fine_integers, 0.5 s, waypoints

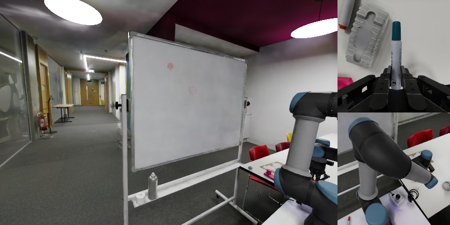R 150 -437 94, 0 0 -100, -98 20 0, 14. Camera -96 881 654, 86 -49 -13, -49 -87 3
15015,-43716,9383,-19847,24307,-9,1420

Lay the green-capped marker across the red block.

32841,-37783,8824,-19255,24843,-61,3
